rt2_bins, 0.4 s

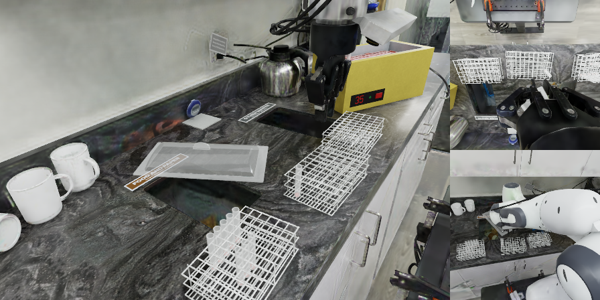R 386 174 176, 2 -3 -100, -12 99 -3, 27. Camera 105 671 414, 66 -57 -49, -68 -73 -7

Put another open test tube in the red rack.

0 128 149 98 128 128 129 178
